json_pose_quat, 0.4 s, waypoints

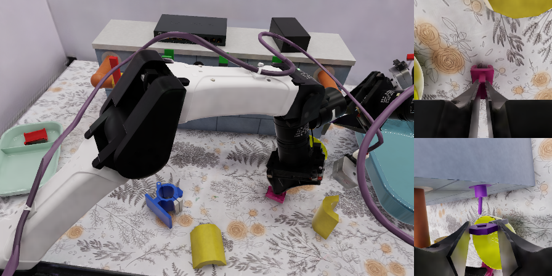R 418 -250 130, 72 46 -52, -7 -69 -72, 38. L 259 -135 36, -13 -31 -94, -95 31 3, 8. Camera -113 2 519, 72 5 -69, 11 -99 4
{"right": {"position": [0.418, -0.250, 0.130], "rotation": [0.348, -0.851, 0.184, -0.347], "gripper": 0.038}, "left": {"position": [0.259, -0.135, 0.036], "rotation": [0.145, 0.580, -0.797, 0.088], "gripper": 0.008}}

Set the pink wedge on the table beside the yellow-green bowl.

{"right": {"position": [0.425, -0.250, 0.135], "rotation": [0.349, -0.859, 0.173, -0.333], "gripper": 0.000}, "left": {"position": [0.258, -0.135, 0.032], "rotation": [0.145, 0.579, -0.797, 0.092], "gripper": 0.000}}
